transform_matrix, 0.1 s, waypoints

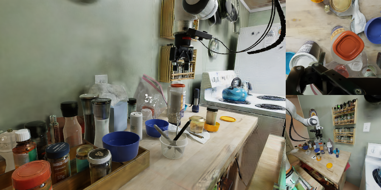R 490 55 277, -1 1 -100, 8 100 1, 87. Camera 89 734 308, 68 -71 -19, -72 -69 2
matrix: -0.997 0.081 -0.007 0.490 0.081 0.997 0.009 0.055 0.008 0.009 -1.000 0.277; gripper: 0.087

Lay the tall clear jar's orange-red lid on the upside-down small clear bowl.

matrix: -0.860 0.510 -0.004 0.497 0.510 0.860 0.006 0.062 0.006 0.003 -1.000 0.247
